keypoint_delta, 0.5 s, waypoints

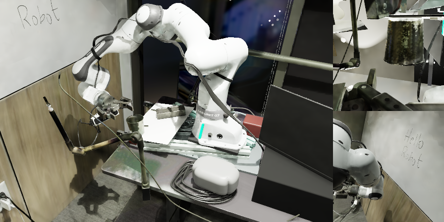R -177 678 1011, 68 -5 -73, 73 -3 68, 88. Camera 790, 0 55 84, 100 0 0

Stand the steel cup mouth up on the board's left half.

R502498498501502501500502502
